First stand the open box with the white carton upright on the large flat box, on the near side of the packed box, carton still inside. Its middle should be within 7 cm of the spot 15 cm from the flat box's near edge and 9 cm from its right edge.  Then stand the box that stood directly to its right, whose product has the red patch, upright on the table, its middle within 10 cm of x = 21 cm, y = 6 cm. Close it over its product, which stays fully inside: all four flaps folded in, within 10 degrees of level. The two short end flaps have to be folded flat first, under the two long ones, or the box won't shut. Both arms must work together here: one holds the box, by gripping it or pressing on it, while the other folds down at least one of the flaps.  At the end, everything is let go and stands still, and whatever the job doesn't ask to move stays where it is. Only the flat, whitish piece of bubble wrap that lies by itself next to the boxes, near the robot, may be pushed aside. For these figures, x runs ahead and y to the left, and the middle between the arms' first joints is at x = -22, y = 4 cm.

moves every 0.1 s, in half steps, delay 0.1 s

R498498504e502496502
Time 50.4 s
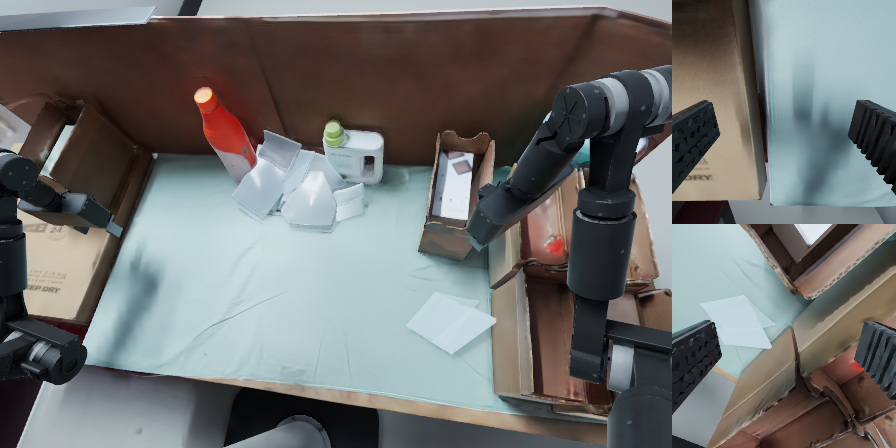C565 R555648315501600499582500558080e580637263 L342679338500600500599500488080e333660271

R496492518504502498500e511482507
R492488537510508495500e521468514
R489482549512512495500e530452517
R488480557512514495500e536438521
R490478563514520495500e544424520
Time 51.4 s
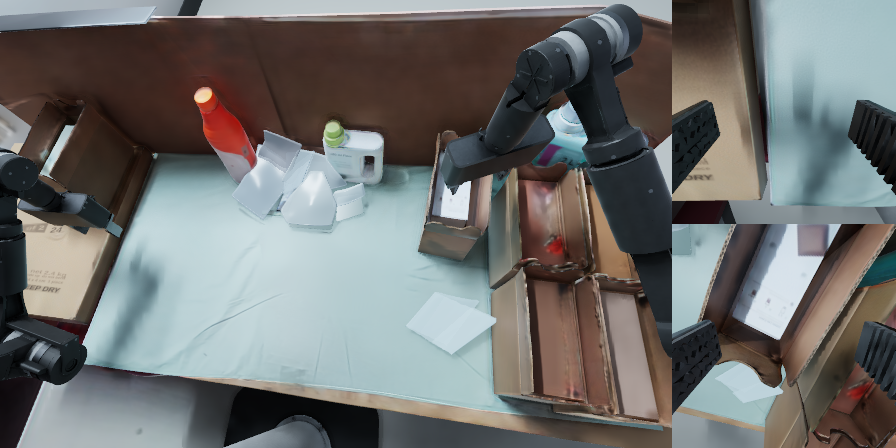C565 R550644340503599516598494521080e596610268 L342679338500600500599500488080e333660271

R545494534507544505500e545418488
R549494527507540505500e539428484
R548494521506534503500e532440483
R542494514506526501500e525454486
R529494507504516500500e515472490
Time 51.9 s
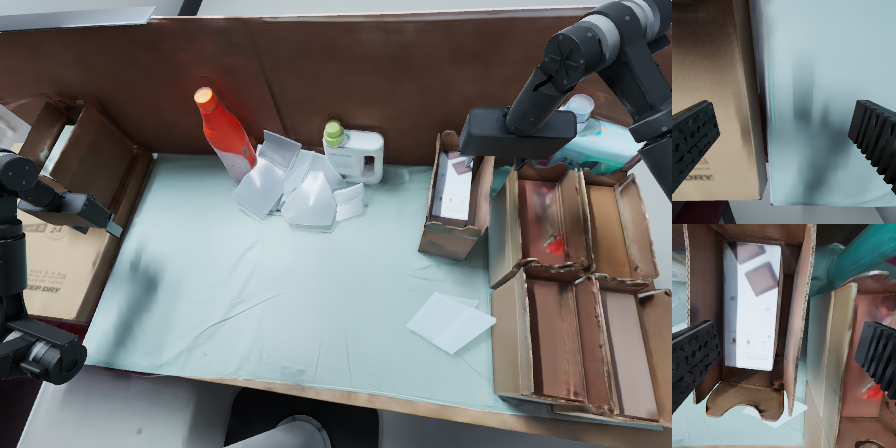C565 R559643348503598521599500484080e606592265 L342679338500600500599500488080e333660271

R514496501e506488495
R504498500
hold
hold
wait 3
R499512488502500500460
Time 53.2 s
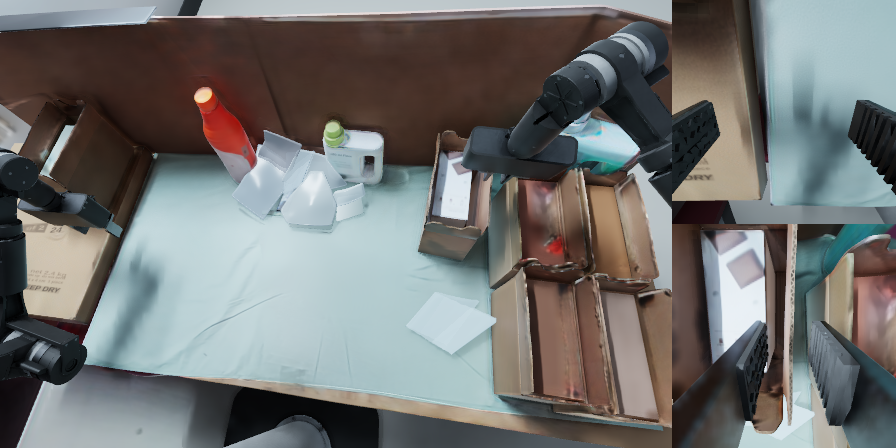C565 R560649343505596526597501477024e611592259 L342679338500600500599500488080e333660271

R497546474504502498500
R498554482
R497568488
R499578494
R499564494
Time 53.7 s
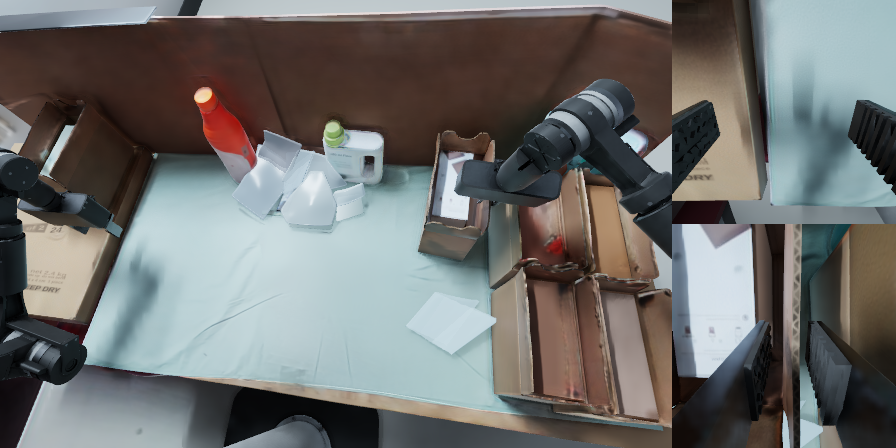C565 R559662338507595529597501476021e613597255 L342679338500600500599500488080e333660271

R499544494
R500528498
R500522498
R500514500500500500479
R500506498500500500479
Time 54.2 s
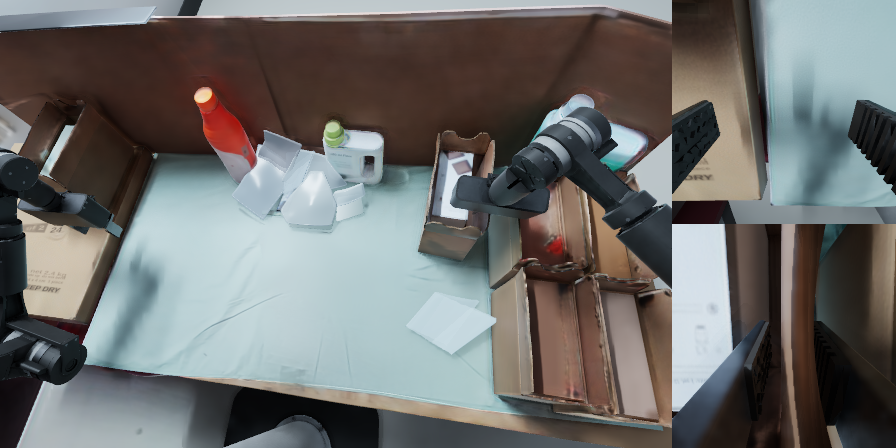C565 R559671338506596529597501476013e613601254 L342679338500600500599500488080e333660271

R500500498500500500495
R502500500
hold
hold
R498478500
R496454500
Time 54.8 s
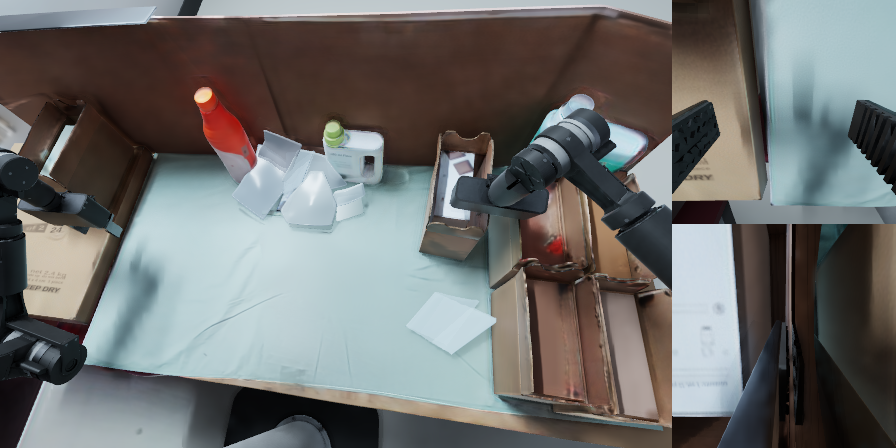C565 R559672338507596528597500476003e613601254 L342679338500600500599500488080e333660271

R490444505
R487442507
R493466507
R497488506
hold
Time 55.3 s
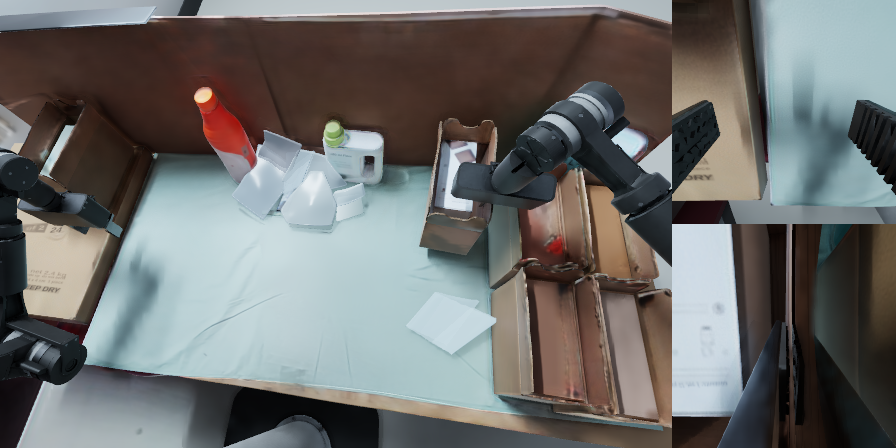C565 R558662338507596528597500476003e612598256 L342679338500600500599500488080e333660272

hold
R485498495500488500498 L517486504502512498476
R473498489500476500498 L535472509506524497476
R452500477500456500498 L564448514512540495490
R435500470500442500498 L584432518513554493500
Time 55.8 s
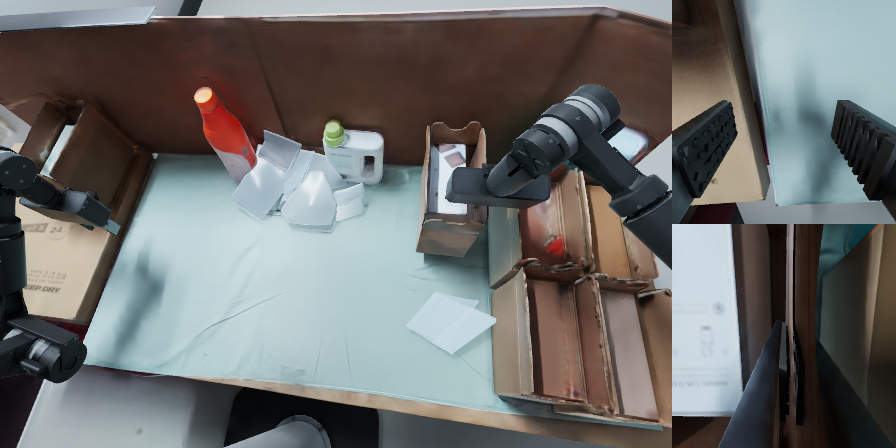C565 R553661336503596529599500490003e612598256 L347675339502600503597499475058e334658274

R426500465500436500498 L600422520515562492500
R420500462500430500498 L608420518517568492500e538466544
R418500462500428500498 L615424509517568490500e544466542
R418500462500430500498 L621428502515566490500
R418500466500430502498e482494524 L622436494508556495500
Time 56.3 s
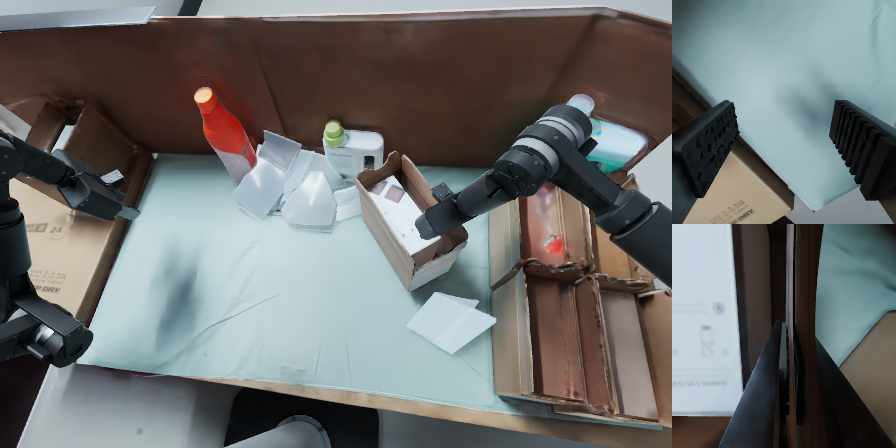C565 R535661328487596526589500546003e612598256 L371658342512599511570499428056e341652283

R417500470500428502498e475494533 L623442488502546498500
R415500478500430500498 L629450479502544498500
R410500483500432500498 L628456473502544498500
R390504489500454500498 L629462467502544498500e543450534
R371506494498478500498 L629464465502544500500e536444537
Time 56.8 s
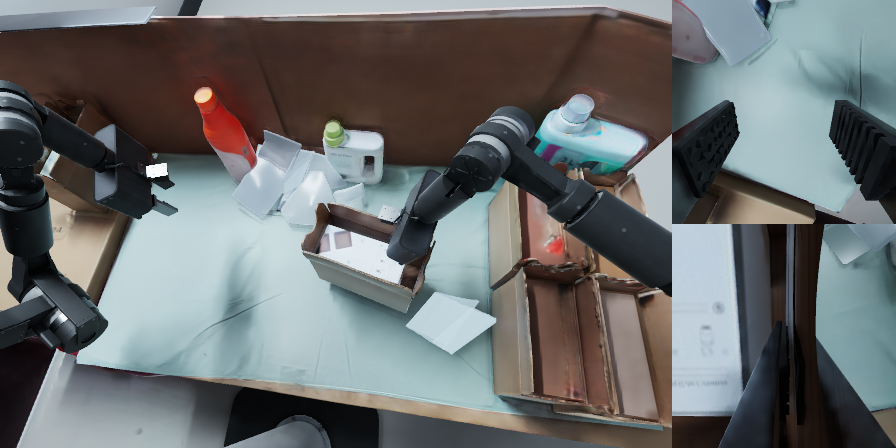C565 R511662320473596511537500593003e602599266 L407644337521598505526500403056e357640292

R360506504498480500498 L616466469502542502500
R360506512500480502498 L612466471500540500500
R361508516500482502498 L586474478500528498500e521446530
R361508516500482500498 L563480484500520498500e499452532
R367508515500482500498 L522492496502510502500
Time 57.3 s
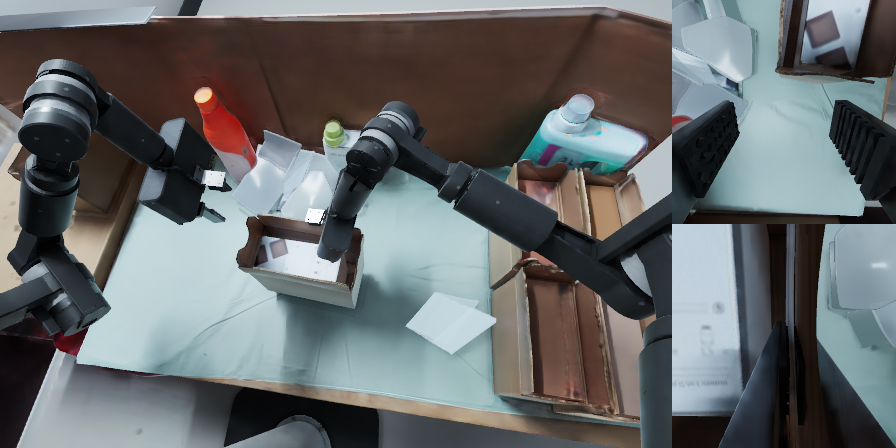C565 R477664323472596506521500598003e576604282 L435637329523597498493500400056e366627299

R375506514500482502498 L504496502
R404504509500488502498 Le470480521
R432502505498492500498 Le463474528
R466502501 L493500507
R486500499 L496500502
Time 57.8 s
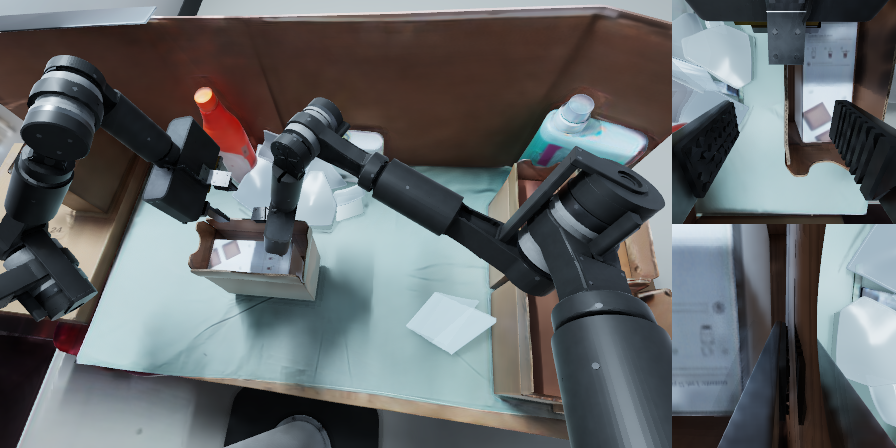C565 R454666326471596503510500599003e553605290 L436636329522597498490500400056e362622304

hold
hold
hold
hold
hold
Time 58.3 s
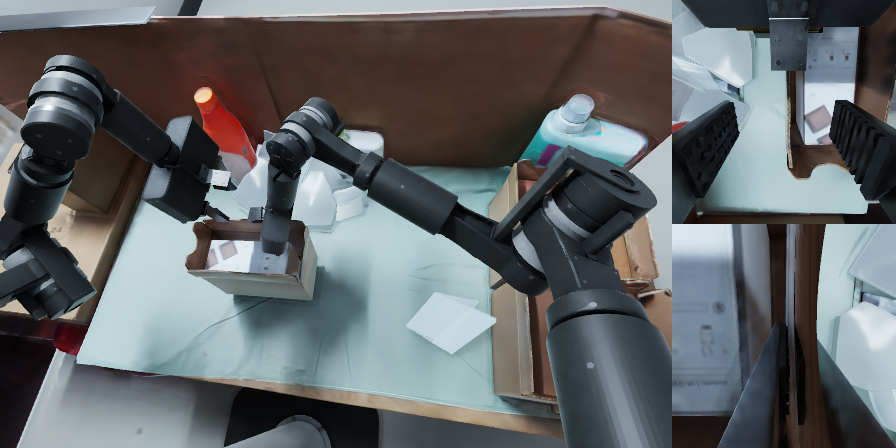C565 R453666326471596502510500600003e552605290 L436636329522597498490500400056e362622304

hold
hold
hold
L494520501500500498464
L488542499499502494464
L480574496499504492480
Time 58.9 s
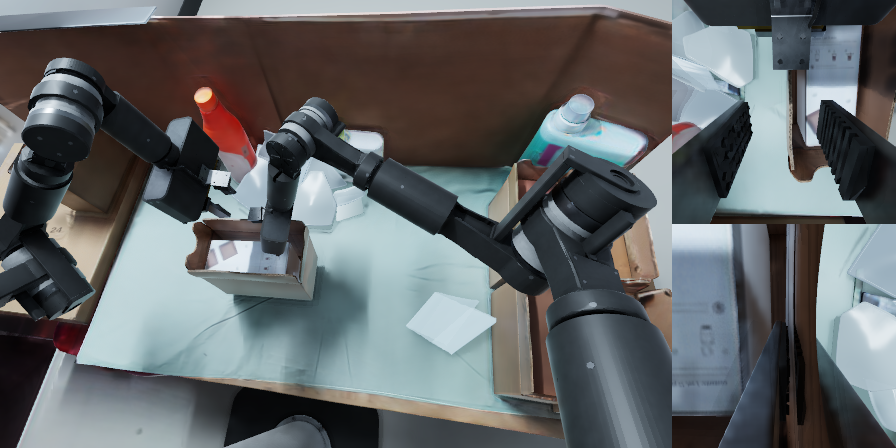C565 R453666326471596502510500600003e552605290 L436638329524597498490501400032e359624303

L475594494497502490495e425560477
L481598494e438550478
L486598499
L494572499
L496550496
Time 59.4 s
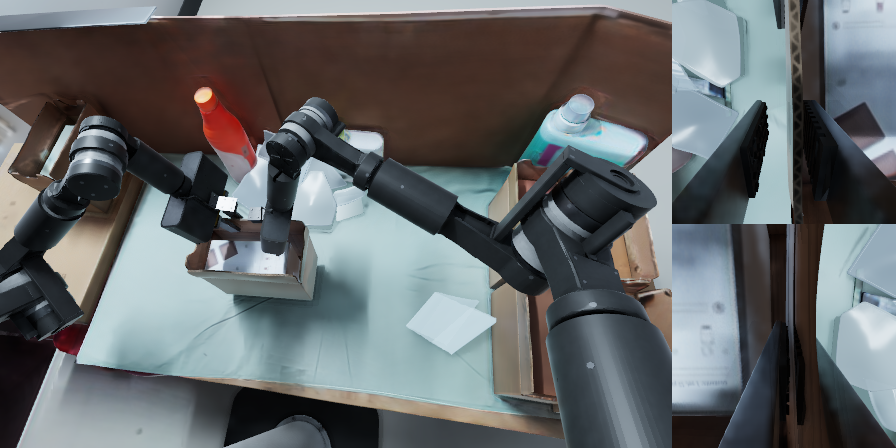C565 R453666326471596502510500600003e552605290 L433660329529596497489501401020e348636298

L498532498
L498526498
L500514498500500500480
L500506498500500500480
L500502500500502500495
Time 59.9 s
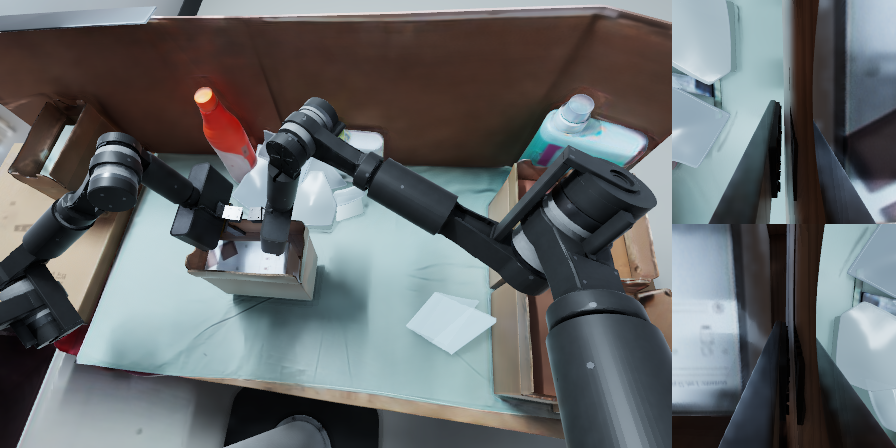C565 R453666326471596502510500600003e552605290 L432666328529596497489500401004e346639296

hold
hold
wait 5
R500500500500500500518
R500500500500500500518
R502500500500500500508
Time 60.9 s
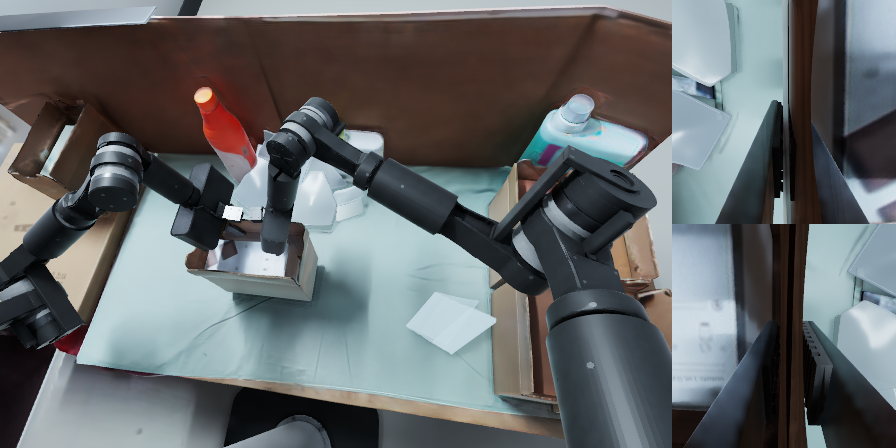C565 R453666326471596502510501599012e552605290 L433667329529596497487501401003e346639295

hold
hold
hold
R500480500
R502458500
R504424502
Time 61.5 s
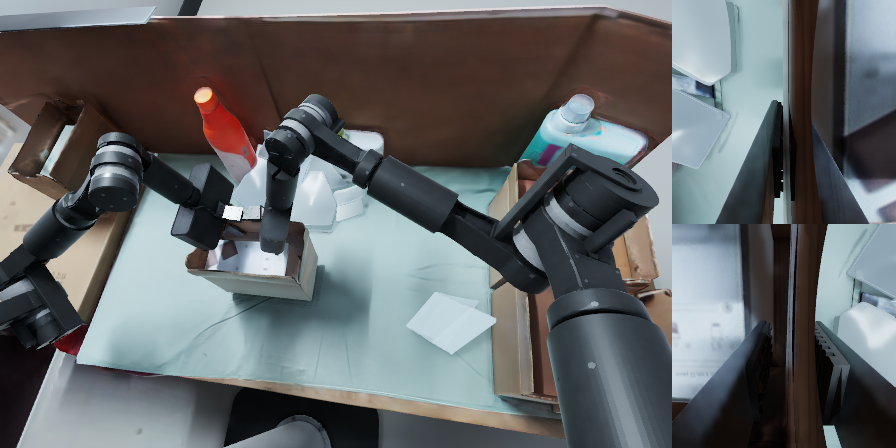C565 R453663326471596502510501600020e552603290 L432667329529596497488501401003e345639295

R506400503
R537404506502514500536 L478494504
R569420507502528498536 L457490508
R606458512500540496520 L421484518e451508497
R624486512500548496500 L396478524e433506496
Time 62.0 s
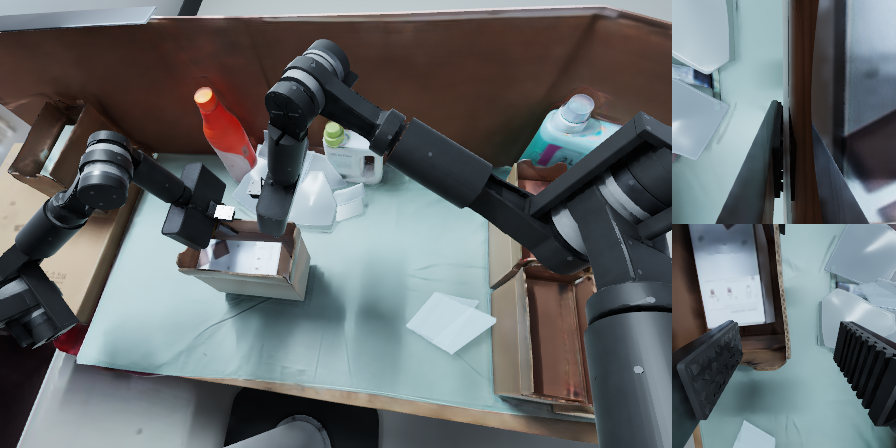C565 R463642326472596506524501597056e560593291 L426665329529596497488500401003e341639296

R636500511500552496500 L380474528
R636502511500552496500 L370472529
R636502511497552494500 L366474529
R634500509497552494500 L366476529
R634500509500550496500 L364480527
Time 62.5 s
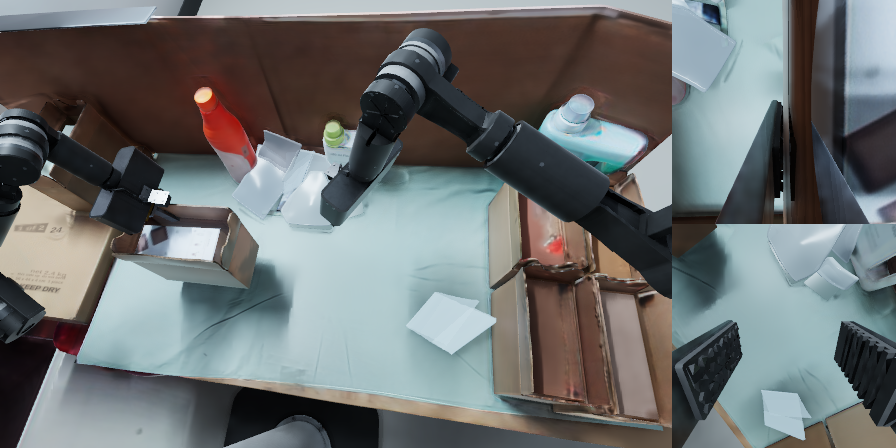C565 R496641328481597515567501575056e585590282 L395659336529596496487500401003e319638294

R634502509500548498500 L364486525
R635502507500546498500 L361492520
R635502507500544498500 L361498516
R635502507500544500500 L361500516e420492460
R635502507500546500500 L361502514e428492459
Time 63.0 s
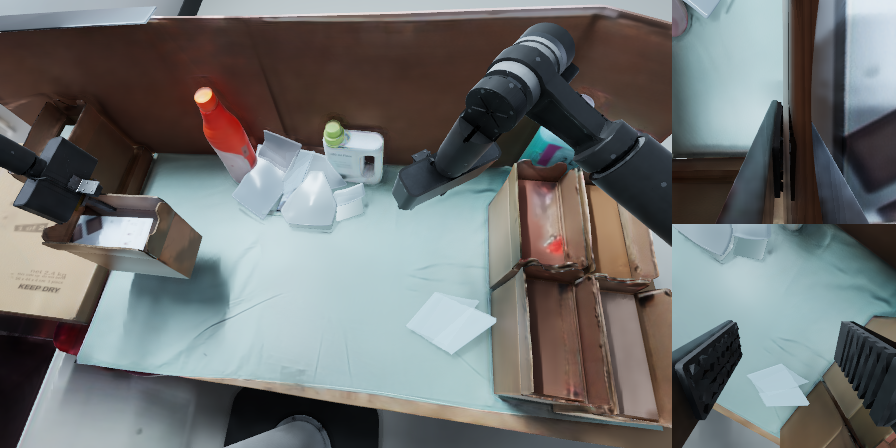C565 R526641331490597520590500544056e603587269 L364656340529596496487500401003e298635289

R635502505500546500500 L360502512
R633504505500546500500 L360502510
R627504506500544500500 L360502506
R617502505500540498500 L360502504500494502498
R589502501500530498500 L359502500500494502498
